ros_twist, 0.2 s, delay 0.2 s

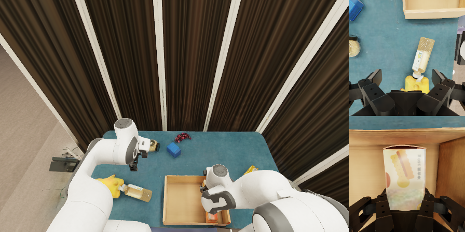R 277 -165 72, 0 0 -100, 6 -100 0, 43. L 335 259 316, -1 0 -100, -100 -3 1, 85. Camera -52 29 1120, 68 5 -73, 7 -100 0

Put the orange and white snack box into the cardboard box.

right_twist: {linear: {x: 0.000, y: -0.001, z: -0.005}, angular: {x: -0.01, y: 0.01, z: 0.00}}
right_gripper: {position: 0.066}
left_twist: {linear: {x: 0.000, y: 0.000, z: 0.000}, angular: {x: 0.00, y: 0.00, z: 0.00}}
left_gripper: {position: 0.085}
